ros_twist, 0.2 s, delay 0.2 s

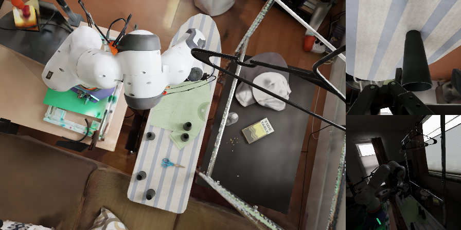R 341 328 231, -25 58 -77, -93 -38 2, 66. Camera 435 -202 1425, -5 15 -99, 95 30 0

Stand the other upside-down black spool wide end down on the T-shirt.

twist: {linear: {x: -0.011, y: 0.029, z: -0.040}, angular: {x: -0.02, y: 0.01, z: 0.00}}
gripper: {position: 0.066}
